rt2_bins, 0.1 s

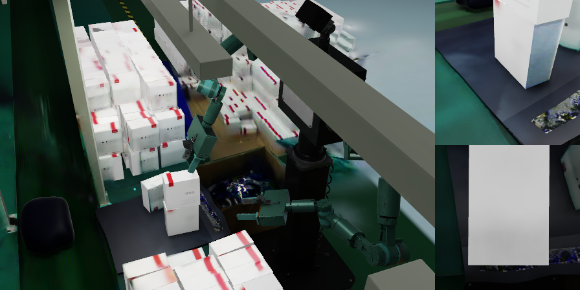R 473 13 335, 42 -3 -91, -6 -100 0, 80. L 318 174 194, 81 -53 -26, -55 -84 0, 80. Camera 873 1409 1403, -28 -77 -56, -94 35 0

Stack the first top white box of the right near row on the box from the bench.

0 128 128 127 128 128 129 0 128 128 128 128 128 128 0
